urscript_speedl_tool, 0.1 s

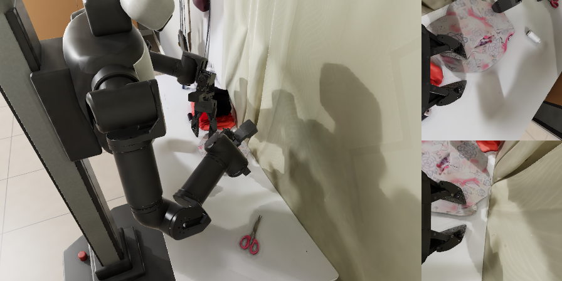R 123 915 788, 40 86 32, 51 9 -86, 51. L -36 917 962, -8 90 -42, -92 9 38, 51. Camera 931, 0 70 71, 100 0 0

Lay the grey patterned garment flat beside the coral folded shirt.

speedl(in_tool([0.007, 0.000, -0.001, 0.01, 0.03, 0.00]), a=5) # right
rq_move(128) # right
speedl(in_tool([0.000, 0.000, 0.000, 0.00, 0.00, 0.00]), a=5) # left
rq_move(128) # left
